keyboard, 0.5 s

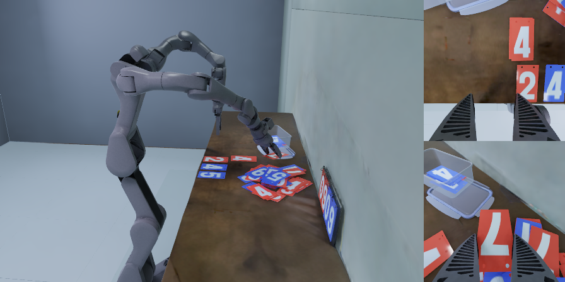R 332 753 1856, 48 79 40, 68 -4 -73, 75. L 40 694 2082, -1 100 -1, -11 -1 -99, 86. Camera 830, 0 34 94, 100 0 0

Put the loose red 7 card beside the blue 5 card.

R> a37 r5 s22 q14 j1 x3 L> d7 r20 w40
